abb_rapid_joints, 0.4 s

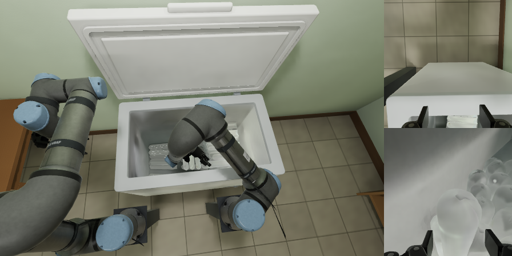R joints -48 -152 -110 -62 81 -59, 315 -208 446, -49 -65 -57, 76 0 -65, 64. L joints 93 -79 95 74 90 92, 351 409 910, 0 0 -100, 100 0 0, 64. Camera 78 1 1688, 38 -9 -92, -11 -99 5
T_ROB_R: MoveAbsJ [-47.8,-152.1,-110.4,-62.0,81.3,-59.1], vmax, fine, tool0;
T_ROB_R: g_MoveTo 64.0;
T_ROB_L: MoveAbsJ [92.6,-79.1,95.4,73.8,90.2,92.3], vmax, fine, tool0;
T_ROB_L: g_MoveTo 64.4;

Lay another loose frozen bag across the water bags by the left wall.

T_ROB_R: MoveAbsJ [-48.2,-153.3,-111.9,-59.3,81.1,-59.3], vmax, fine, tool0;
T_ROB_R: g_MoveTo 63.7;
T_ROB_L: g_MoveTo 63.8;
